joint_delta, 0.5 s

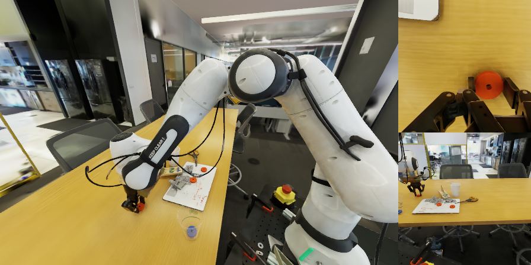R joints 13 40 16 -104 -19 142 12, 571 312 14, 1 0 -100, -48 88 0, 37. Camera 106 448 565, 60 -68 -43, -75 -66 0

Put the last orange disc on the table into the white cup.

R479440518490523446479463
